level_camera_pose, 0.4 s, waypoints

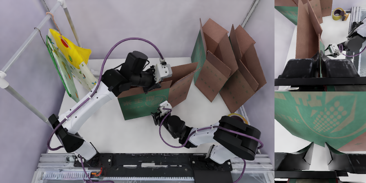R 63 852 394, -52 21 83, 85 0 53, 40. L 70 613 411, 81 53 25, 19 17 -97, 2. Camera 953, -4 85 53, 100 5 0
R516713349448521583585500553040 L517653353581553525519517403002

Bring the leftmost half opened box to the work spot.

L518654352581553524518516403000
